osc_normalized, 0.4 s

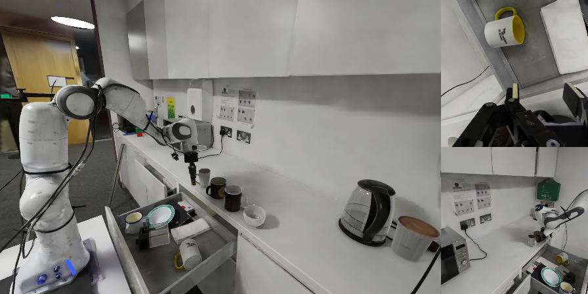R 534 -96 95, -17 -40 -90, 45 78 -43, 56. Camera 74 -788 571, 64 70 -31, 74 -67 4

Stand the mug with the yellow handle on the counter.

[-0.210, -0.188, -0.235, -0.133, 0.090, 0.080, -0.40]
